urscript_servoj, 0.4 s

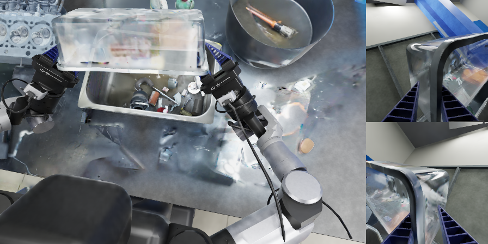R joints 115 -150 -100 -83 -63 -71 -101, 507 -154 360, 39 70 60, 49 -71 51, 38. L joints 116 136 88 -107 80 -77 128, 460 199 360, 56 -57 61, -28 -82 -50, 34. Camera 182 -169 874, 24 6 -97, 17 -98 -2
servoj([2.0107, -2.6225, -1.7383, -1.4432, -1.0909, -1.2439, -1.7702]) # right
rq_move(160) # right
servoj([2.0216, 2.3697, 1.5442, -1.8591, 1.3994, -1.3472, 2.2384]) # left
rq_move(171) # left

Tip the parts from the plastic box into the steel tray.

servoj([2.0052, -2.5241, -1.7303, -1.5998, -1.1527, -1.1125, -1.7485]) # right
rq_move(255) # right
servoj([2.0029, 2.2900, 1.5424, -1.9727, 1.4730, -1.2337, 2.1926]) # left
rq_move(255) # left
